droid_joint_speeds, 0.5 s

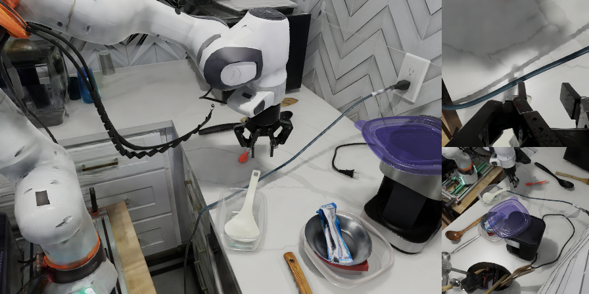R joints 2 -17 -9 -135 4 124 106, 478 -37 130, 10 9 -99, 90 -42 5, 43. Camera 118 -554 592, 35 74 -58, 90 -44 -2

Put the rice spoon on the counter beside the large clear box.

[-0.10, -0.06, -0.05, -0.02, 0.04, -0.07, 0.16, 0.51]
